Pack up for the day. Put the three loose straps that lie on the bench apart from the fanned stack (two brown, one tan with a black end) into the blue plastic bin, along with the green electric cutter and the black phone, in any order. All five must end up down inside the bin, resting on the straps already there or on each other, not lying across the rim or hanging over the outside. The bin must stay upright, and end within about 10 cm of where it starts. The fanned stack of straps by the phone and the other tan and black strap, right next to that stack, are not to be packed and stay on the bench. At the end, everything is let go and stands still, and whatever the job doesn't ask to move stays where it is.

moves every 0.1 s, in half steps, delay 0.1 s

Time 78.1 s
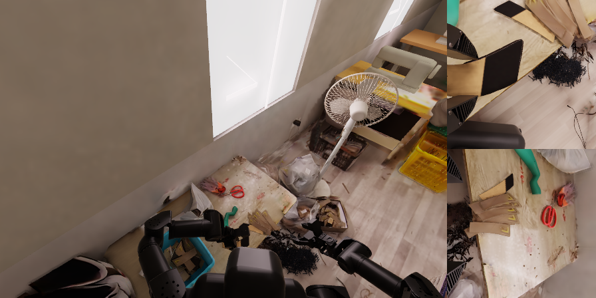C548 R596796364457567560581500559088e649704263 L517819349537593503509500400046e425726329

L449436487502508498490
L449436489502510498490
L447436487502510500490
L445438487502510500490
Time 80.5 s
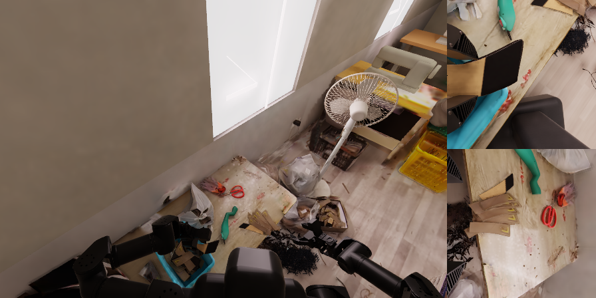C548 R596796364457567560581500559088e649704263 L471789337537593493480500402046e388704290

L470504495500506500490
L470504493
L474504494500504500490
L476508494
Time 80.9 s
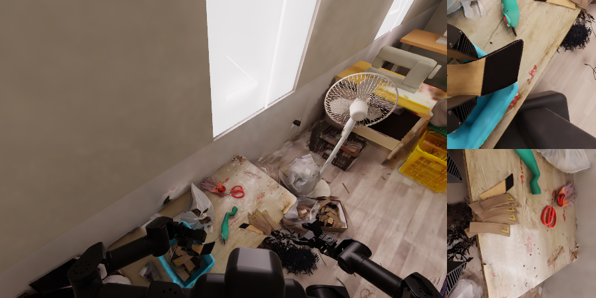C548 R596796364457567560581500559088e649704263 L466789335536593491476500403046e386703284

L475510492500504500490
L473512492498504500490
L472512494498504500490
L476512494
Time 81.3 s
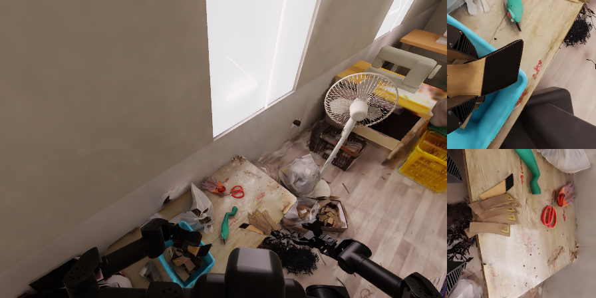C548 R596796364457567560581500559088e649704263 L461791334536593490472500404046e386703280

L478516494500504500490
L478520494
L476522494500502500490
L476520494500504500490
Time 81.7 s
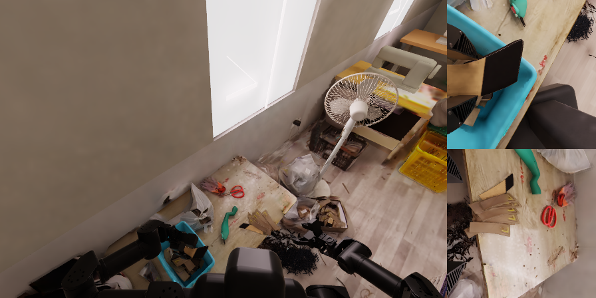C548 R596796364457567560581500559088e649704263 L456794333536593489470500405046e385703278

L480518494
L484522495
L486526497500502500490
L484526497
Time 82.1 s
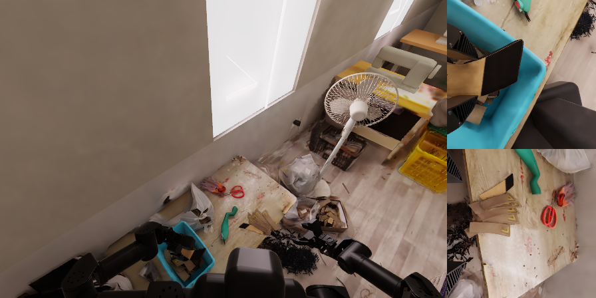C548 R596796364457567560581500559088e649704263 L453798332535593489468501405046e385703277

L486526497498502500490
L490524495
L492526497500502500490
L492528497
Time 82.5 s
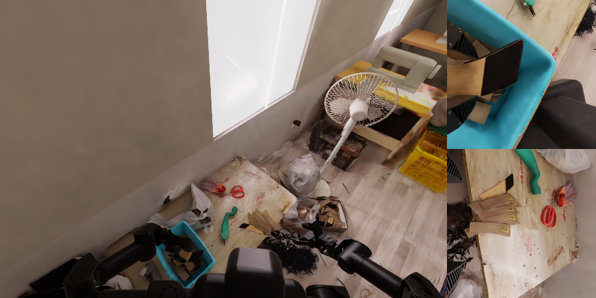C548 R596796364457567560581500559088e649704263 L450803331535593488467500406046e385704277

L492530497
L494530497500502500490
L494526497
L496526498
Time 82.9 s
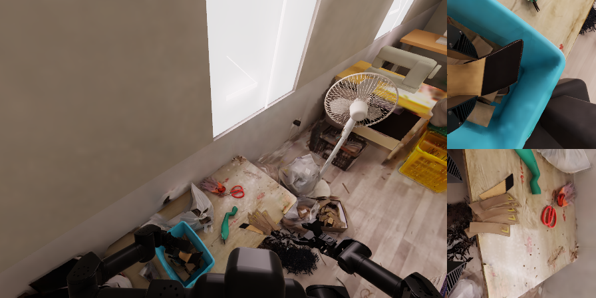C548 R596796364457567560581500559088e649704263 L449809331535593488466500406046e386705279

L496528498
L496530498
L496530498
L496526498
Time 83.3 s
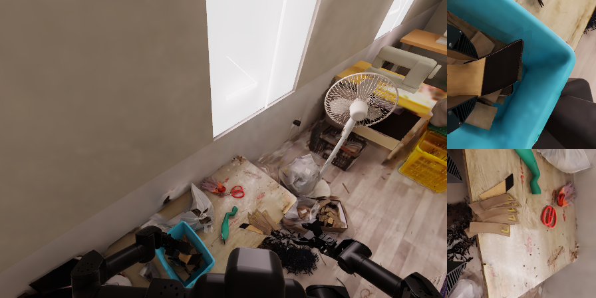C548 R596796364457567560581500559088e649704263 L448814331535593488466500406046e386706281

L496526498500502500490
L496528498
L498524498
L498518498
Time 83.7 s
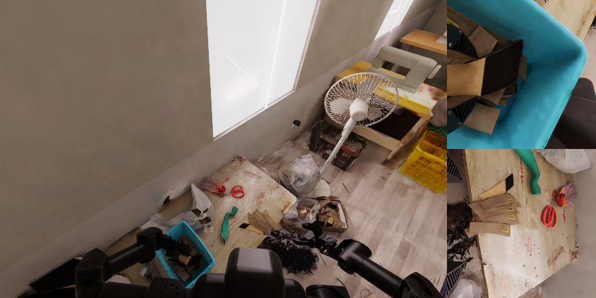C548 R596796364457567560581500559088e649704263 L447820330535593488465501406046e387707284

L500516500
L500510500498502500514
L500504498498502500511
L500500500500500500509e501506494
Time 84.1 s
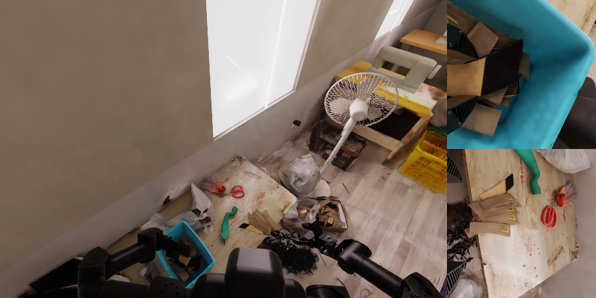C548 R596796364457567560581500559088e649704263 L446822330535593487465500406049e387708286

hold
hold
hold
hold
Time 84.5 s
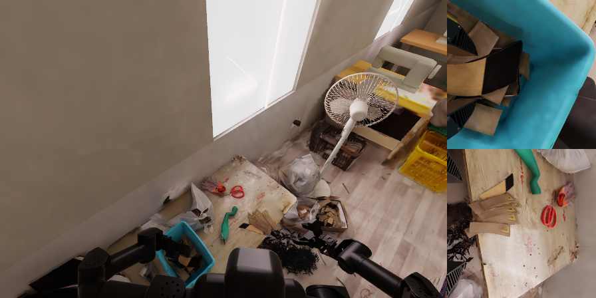C548 R596796364457567560581500559088e649704263 L446822330535593487465500406055e387708286

L519476516500498498500
L535454531500494498500
L552432553502490498500
L561422560502488498500
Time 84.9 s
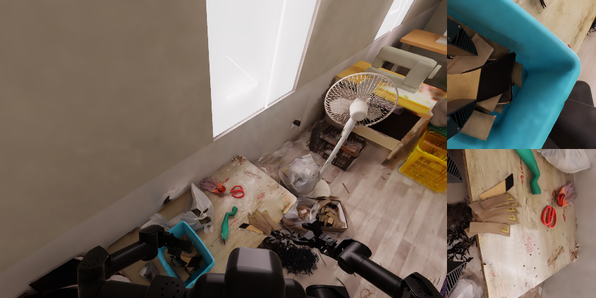C548 R596796364457567560581500559088e649704263 L451816334535593487469499405055e387708287

L567422564502486496500
L567426564502482496500
L539456538502490498500
L515484513e502510502
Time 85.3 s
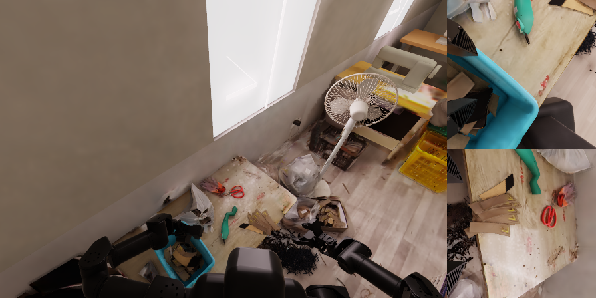C548 R596796364457567560581500559088e649704263 L462802346538592492479500402055e389707292

Le500510496
hold
hold
hold
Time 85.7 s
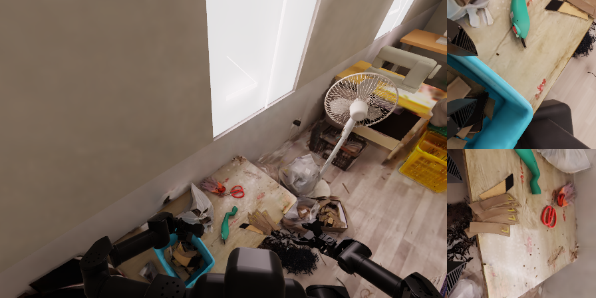C548 R596796364457567560581500559088e649704263 L464801346538592492479501402055e389708292

hold
hold
hold
L509502509500492500500
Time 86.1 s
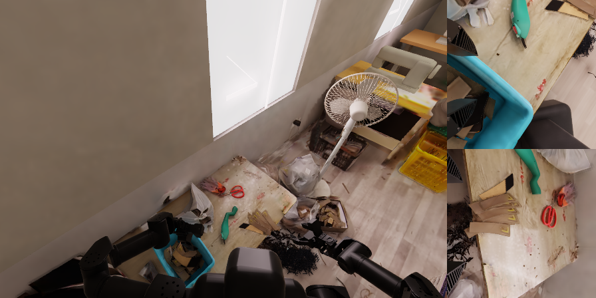C548 R596796364457567560581500559088e649704263 L463801347538592493480501402055e389708292

L517504518500482498500
L525504516500484496500
L523504516500484498506
L524504518500482498506
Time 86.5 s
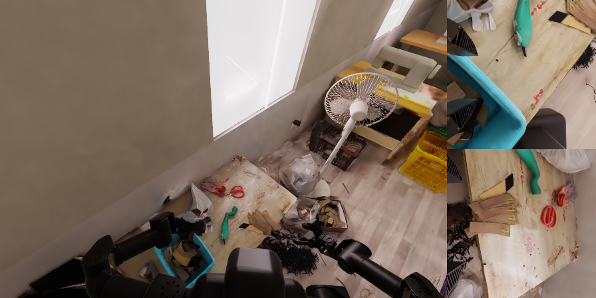C548 R596796364457567560581500559088e649704263 L466802350540592497491501400055e390709294

L524504518500482496505
L524504518500482496500
L522504520500482498500
L524504520500482498500
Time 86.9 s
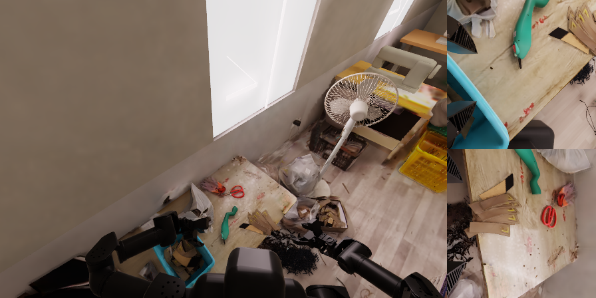C548 R596796364457567560581500559088e649704263 L470803354541591503505501400060e391711297

L524504520500482498500
L520506520500482498500
L520506522500480496505
L520508522500480496505
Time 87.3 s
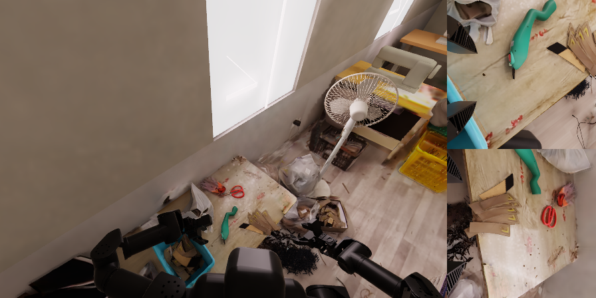C548 R596796364457567560581500559088e649704263 L475804358542590509519501402061e393713301

L522508522500480498500
L521508518500482498500
L521510518500482498500
L518514520500480498500
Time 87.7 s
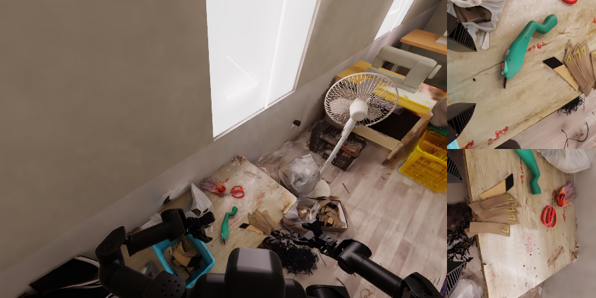C548 R596796364457567560581500559088e649704263 L479805362542589516533501406064e396715304

L520512520500480498500e515532509
L517512516500482498500e514530505
L519514514500482496500
L517518516500480498500
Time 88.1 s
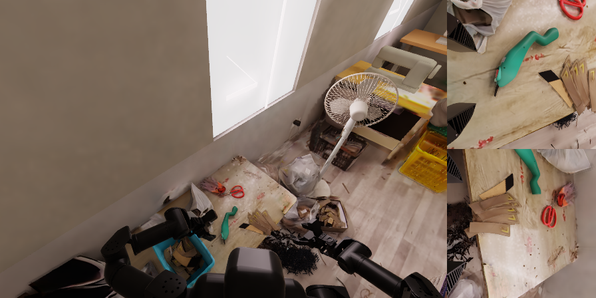C548 R596796364457567560581500559088e649704263 L482807365540589521545501411064e398720306

L519518518502478498500
L517516514502482498500
L517518512500482496506
L517520516500480496506
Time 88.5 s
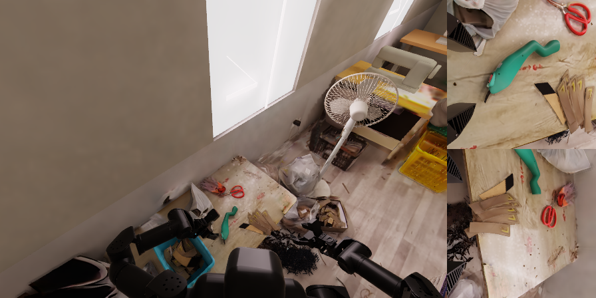C548 R596796364457567560581500559088e649704263 L485811368538588528557502418064e401724308

L517522516500480498505
L515520513502482498500
L515522511502482498500
L515524511500480498500
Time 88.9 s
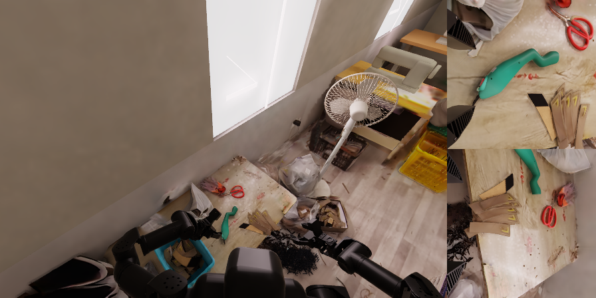C548 R596796364457567560581500559088e649704263 L488815372534587535570502428070e404729309

L517524512500480496500
L515524511502480498500
L513526509500480498505
L517524510500480496505
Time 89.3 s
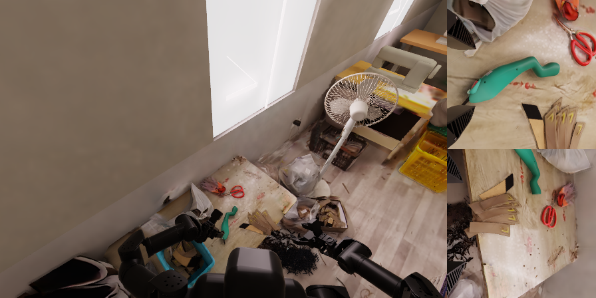C548 R596796364457567560581500559088e649704263 L490820374529586541579502439070e408735309

L513524513502480498500e525538492
L515524511500482498500e525538492
L515524511500480498500
L513524513502478498500
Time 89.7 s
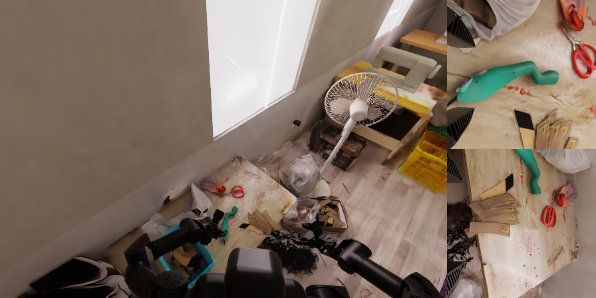C548 R596796364457567560581500559088e649704263 L493824376525586545586502449074e412741308

L515526509500480498500
L513526507500482498500
L509514507500488498500
L508514505500490498505
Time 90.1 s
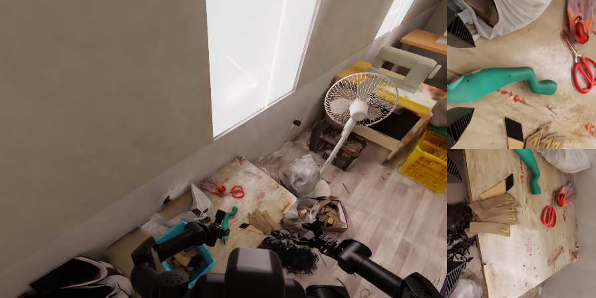C548 R596796364457567560581500559088e649704263 L495829379519585550593502462074e417747307

L507514511502486498505
L509518507500486498500
L509518507500486498500
L507514509502488500500
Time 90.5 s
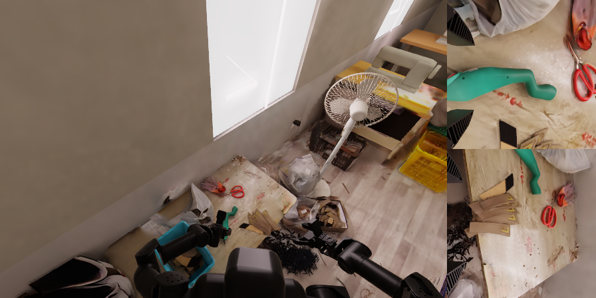C548 R596796364457567560581500559088e649704263 L496831380516584552595501470078e420749307

L508514505500490500500
L506510505500492498500
L506510505500492498500
L504510504500492500500
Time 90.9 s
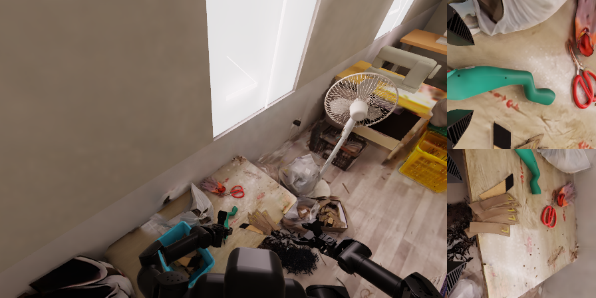C548 R596796364457567560581500559088e649704263 L498833381512584553597501476078e423752306

L506508505500492500500
L503508506502492500500
L506508505502494498500
L504508502500494498500
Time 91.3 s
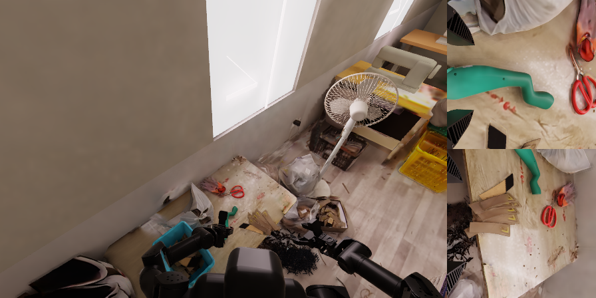C548 R596796364457567560581500559088e649704263 L498835383509583555598501482078e426754306

L504508502500494500500
L506508505500494500500
L506508505500494500500
L504508504500492500500
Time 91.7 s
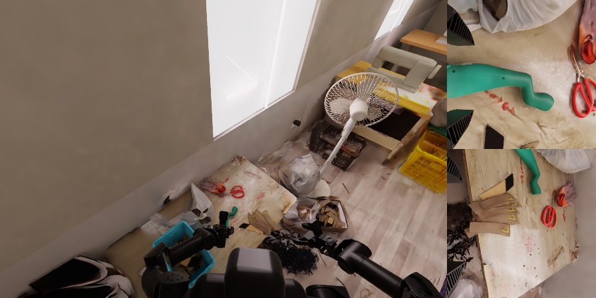C548 R596796364457567560581500559088e649704263 L499836383508583555599500485078e428755306

L504508504500492498500
L504508504500494498500
L504508504500494500500
L504504502e513512491
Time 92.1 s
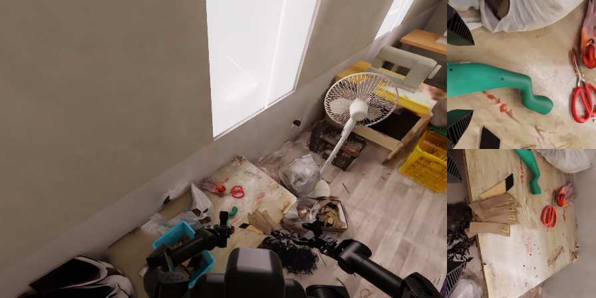C548 R596796364457567560581500559088e649704263 L500838384506583555599500490078e430757305

Le509510491
hold
hold
hold
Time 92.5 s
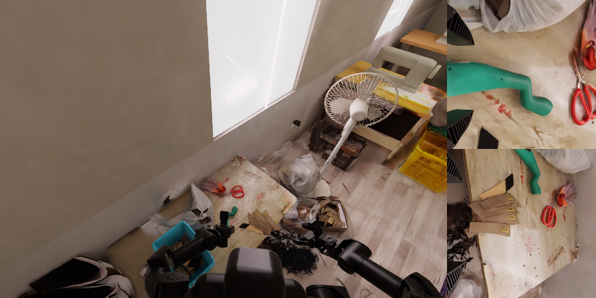C548 R596796364457567560581500559088e649704263 L500838384505583555600500491078e431758304

hold
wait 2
L501508510
L500516518
L501512516
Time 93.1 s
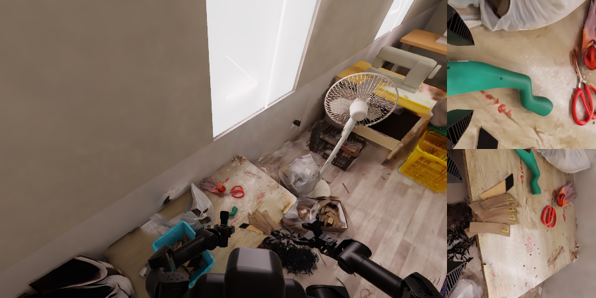C548 R596796364457567560581500559088e649704263 L500839385505583555600500491078e432758305

L501514514
L503520514502498500500
L501522512
L501526506
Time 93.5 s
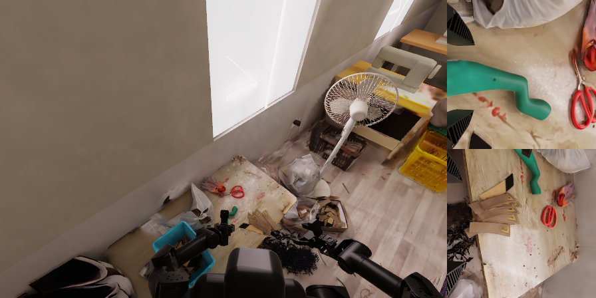C548 R596796364457567560581500559088e649704263 L500842388504583556600500492078e435759306

L500528504
L500524502
L500520500
L500518500
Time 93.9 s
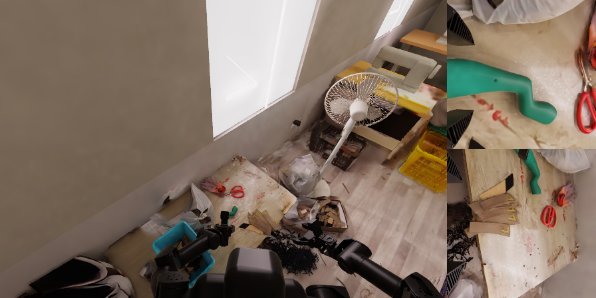C548 R596796364457567560581500559088e649704263 L500848389504583556600500493078e438760306

L500512498498500500460
L500506498498500500460
L502502498500500500460
L502500500500502500460
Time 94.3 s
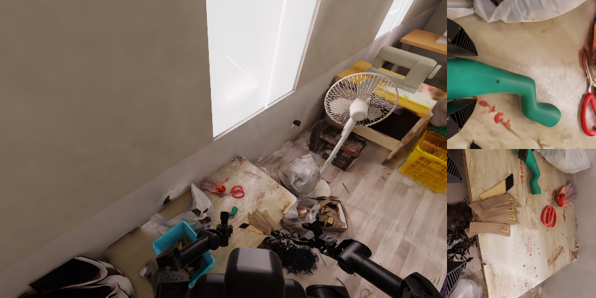C548 R596796364457567560581500559088e649704263 L500850389504583556600500493055e439760306

L502500500500502500460
L502500500500500500460
L500500500500500500460
L500486500
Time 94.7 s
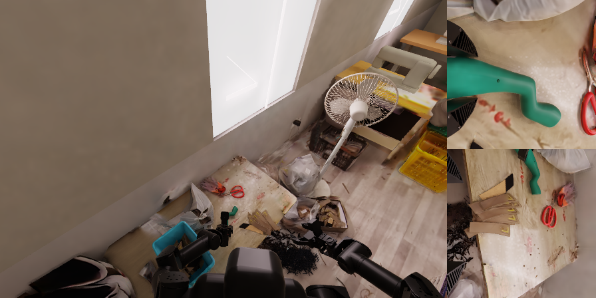C548 R596796364457567560581500559088e649704263 L501850389504583556600500492051e439760306

L500470500
L502454504
L501446508
L501442508e482496494
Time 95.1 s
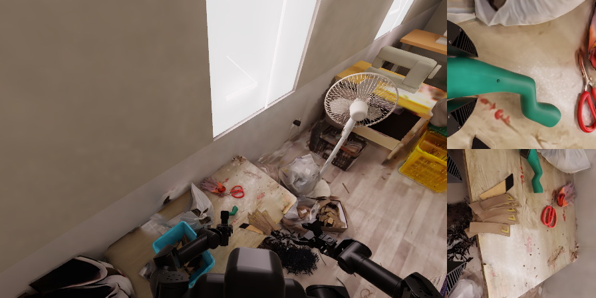C548 R596796364457567560581500559088e649704263 L500845388504584555600501492051e437759306

L501442506e485498493
L502464504
L502488504
hold
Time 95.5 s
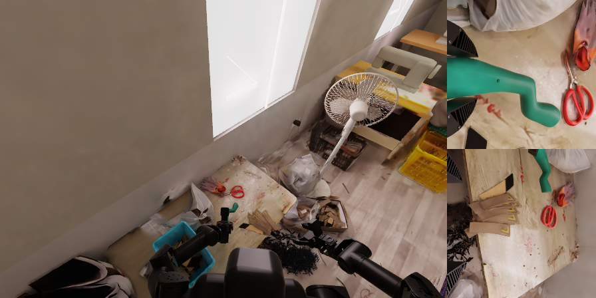C548 R596796364457567560581500559088e649704263 L501836389504583555600501492051e434758306

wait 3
L487472491500510498490
L472446481500520498490
L454422480502528500490
L454408476502534500490
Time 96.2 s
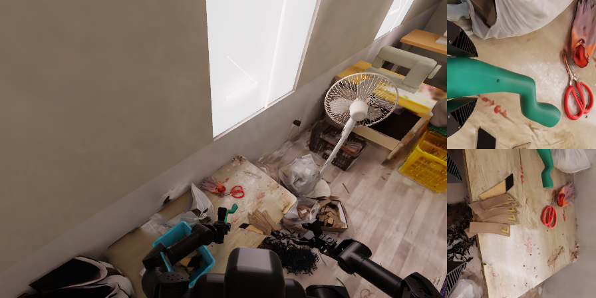C548 R596796364457567560581500559088e649704263 L497832386508584554599500485051e428756305

L450402476504534500490
L450404474504534500490e418434479
L450416472502536500490e426432475
L446428469502536498490
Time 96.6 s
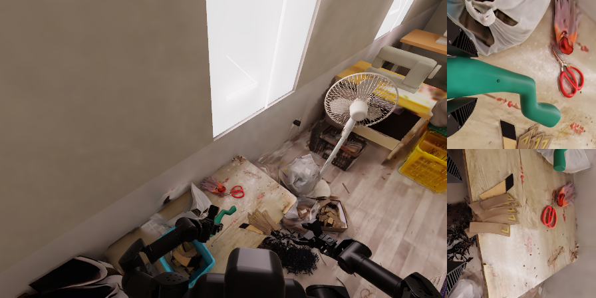C548 R596796364457567560581500559088e649703263 L486812379524583550590500457051e408741302

L454454480502526500490
L469472489502516502490
L481482486502514500490
L477482488502512500490
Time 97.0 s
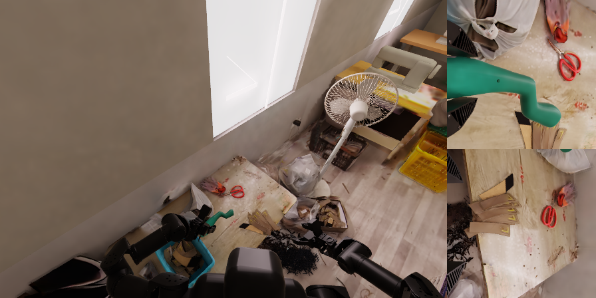C548 R596796364457567560581500559088e649703263 L479804374533583545581500442051e398730298

L481486492502510500490
L483488490502512500490
L479488488500514500490
L475490488500514500490
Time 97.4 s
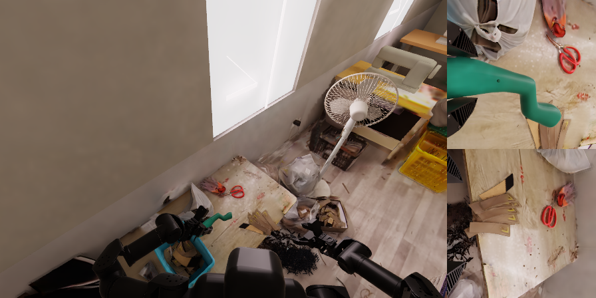C548 R596796364457567560581500559088e649703263 L475802372537583542576500435051e394724295

L475490488502514500490
L481492488502512500490
L481498486500512502490
L479498484500514500490
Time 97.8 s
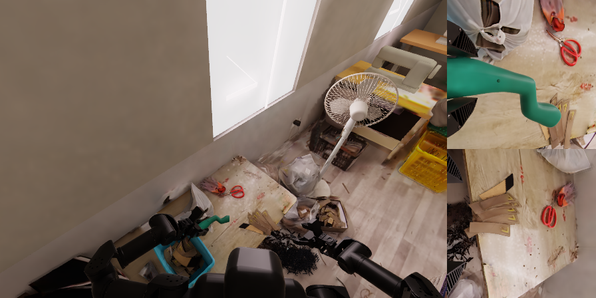C548 R596796364457567560581500559088e649703263 L470800369540583538569500427051e391718291

L475498486500514500490
L473498484500514500490
L481498486500512500490
L479500486500512500490
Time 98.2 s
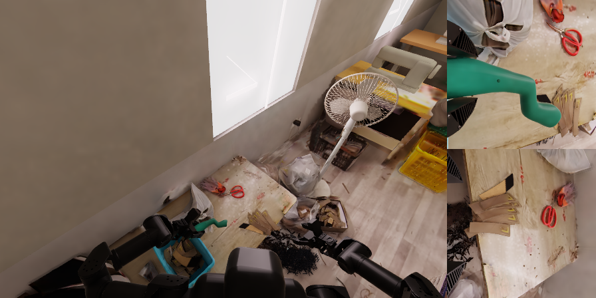C548 R596796364457567560581500559088e649703263 L466800366544583534561500421051e389713288

L479500484500514500490
L471502483500514502490
L473502486500514500490
L477502488500512500490
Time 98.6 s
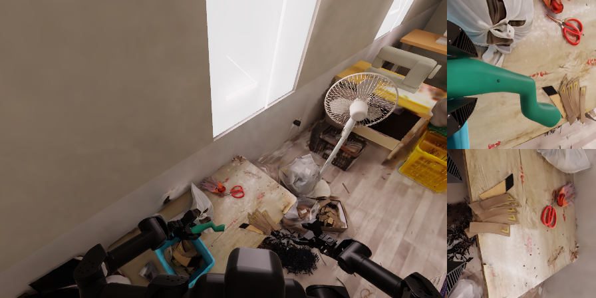C548 R596796364457567560581500559088e649703263 L462799363548583529552500414051e387709285

L475502488500512502490
L475502486500514500490
L471502483500514500490
L469502483500514500490
